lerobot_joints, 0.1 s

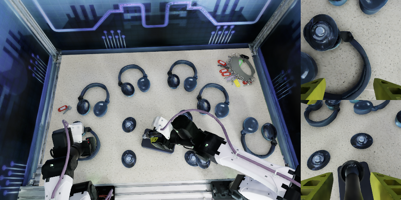R joints 51 80 48 -8 -14 -6, 222 23 151, 29 73 -62, 91 -42 -7, 43. L joints 9 47 33 -47 3 2, 210 332 102, 49 3 -87, 10 -100 2, 58. Camera 38 42 917, 40 0 -92, -4 -100 -1
{"right_j1.pos": 50.6, "right_j2.pos": 79.5, "right_j3.pos": 48.1, "right_j4.pos": -8.0, "right_j5.pos": -14.1, "right_j6.pos": -6.0, "right_grip.pos": 47, "left_j1.pos": 9.3, "left_j2.pos": 46.7, "left_j3.pos": 33.5, "left_j4.pos": -47.1, "left_j5.pos": 3.0, "left_j6.pos": 2.3, "left_grip.pos": 63}

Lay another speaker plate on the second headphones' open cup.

{"right_j1.pos": 50.2, "right_j2.pos": 78.9, "right_j3.pos": 47.5, "right_j4.pos": -7.4, "right_j5.pos": -14.5, "right_j6.pos": -6.3, "right_grip.pos": 48, "left_j1.pos": -3.3, "left_j2.pos": 43.6, "left_j3.pos": 30.7, "left_j4.pos": -51.1, "left_j5.pos": -3.1, "left_j6.pos": -7.4, "left_grip.pos": 64}
